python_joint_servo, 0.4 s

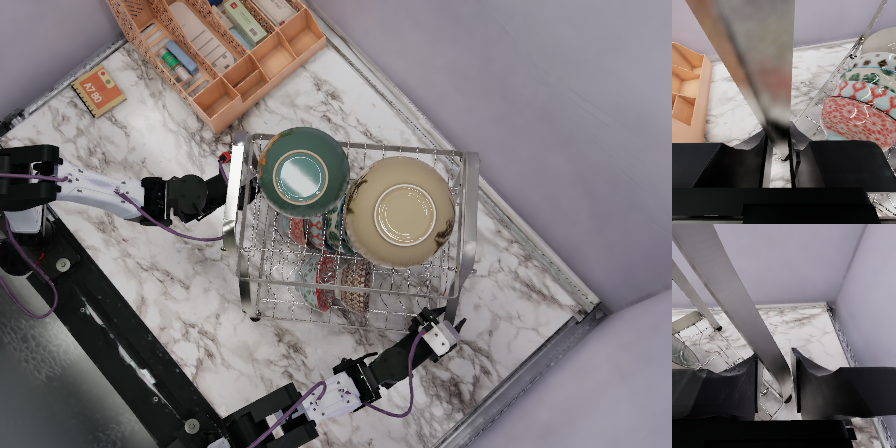R joints -14 110 51 56 -11 -1, 516 -396 144, 100 -6 -7, -6 -100 1, 32. L joints -40 105 51 42 -30 -5, 432 53 141, 97 -17 -17, -17 -98 -1, 18. Camera 222 -401 1592, 16 19 -97, 75 -66 0
right.servo_j([-0.245, 1.921, 0.888, 0.978, -0.190, -0.020])
right.gripper.move(0.032)
left.servo_j([-0.691, 1.827, 0.897, 0.738, -0.515, -0.094])
left.gripper.move(0.018)

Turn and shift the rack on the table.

right.servo_j([-0.255, 1.809, 0.756, 0.992, -0.185, -0.031])
right.gripper.move(0.021)
left.servo_j([-0.614, 1.878, 0.958, 0.766, -0.413, -0.054])
left.gripper.move(0.001)
